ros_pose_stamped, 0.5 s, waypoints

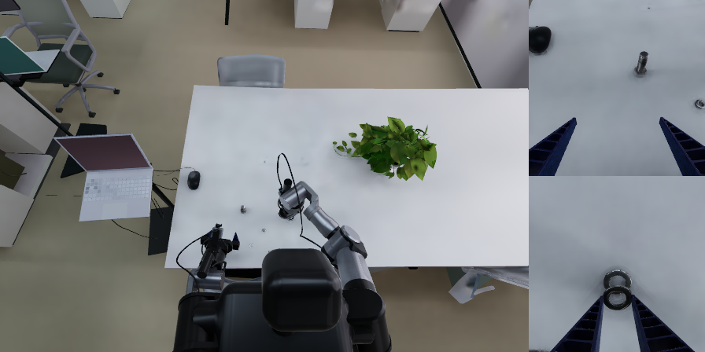R 430 -103 27, 4 2 -100, 41 -91 0, 35. L 335 218 106, 79 -12 -60, -17 -99 -2, 103. Camera 48 51 1256, 45 -2 -89, -2 -100 1
right_pose: {position: {x: 0.4301, y: -0.1026, z: 0.0268}, orientation: {x: -0.978, y: -0.208, z: -0.023, w: 0.004}}
right_gripper: {position: 0.0352}
left_pose: {position: {x: 0.3350, y: 0.2181, z: 0.1065}, orientation: {x: 0.890, y: -0.079, z: 0.448, w: 0.030}}
left_gripper: {position: 0.1034}

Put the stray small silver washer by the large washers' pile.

right_pose: {position: {x: 0.4415, y: -0.0987, z: 0.0224}, orientation: {x: -0.978, y: -0.207, z: -0.023, w: 0.004}}
right_gripper: {position: 0.0316}
